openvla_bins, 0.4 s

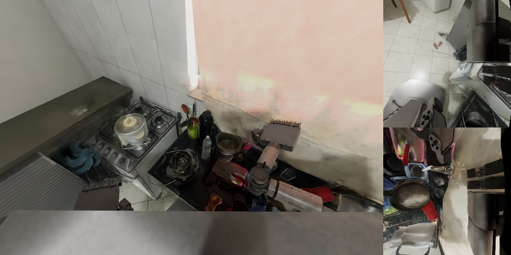R 422 87 689, 32 67 67, -94 30 14, 65, tips -106 -38 152, -135 -103 148, -116 -127 147, -51 -80 42, -34 -101 42. L -319 344 557, -11 79 60, -86 -38 35, 129, tips -106 23 157, -177 161 136, -153 183 138, -46 83 41, -29 103 40. Base. Camera 915, -1 -66 -76

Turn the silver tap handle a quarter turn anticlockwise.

128 130 130 128 128 128 98 128 128 128 128 128 128 128 128 128 128 128 128 128 128 128 128 128 128 128 128 128 194 128 128 128 128 128 128 128 128 128 128 128 128 128 128 128 128 128 128
